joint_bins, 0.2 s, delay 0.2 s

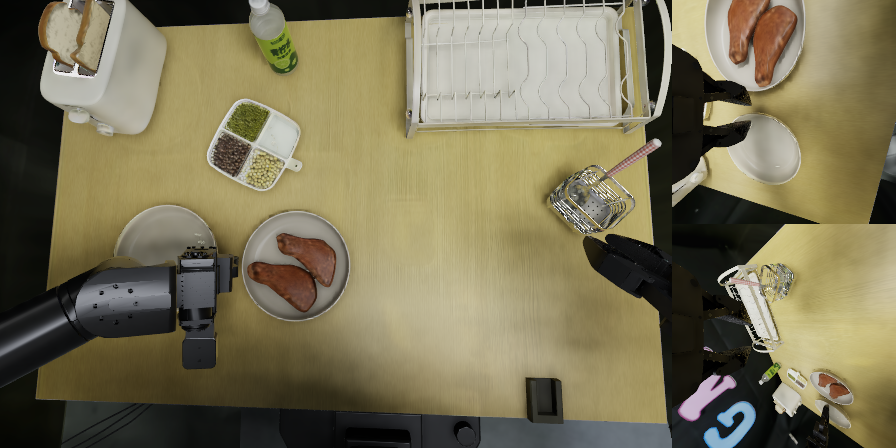R joints -51 -118 76 -142 62 -10 3, 348 -289 270, 62 44 -64, -10 86 49, 41. L joints -62 68 -92 -120 -52 -27 -77, 324 302 68, 16 27 -95, 0 96 27, 28. Camera 300 1 854, 12 9 -99, 1 -100 -9

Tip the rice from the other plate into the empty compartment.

128 128 128 128 128 128 128 114 130 125 126 135 123 128 134 77
